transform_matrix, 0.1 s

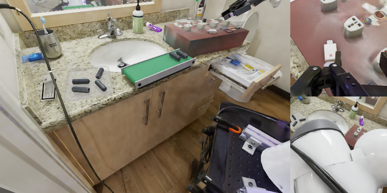R 591 310 163, -21 72 -66, 96 27 -1, 55. Camera -309 314 354, 65 30 -70, 45 -89 4
matrix: -0.168 0.963 -0.210 0.591 0.640 0.269 0.720 0.310 0.750 -0.013 -0.662 0.163; gripper: 0.055

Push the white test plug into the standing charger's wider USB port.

matrix: -0.202 0.948 -0.247 0.568 0.619 0.319 0.717 0.301 0.759 -0.008 -0.651 0.158
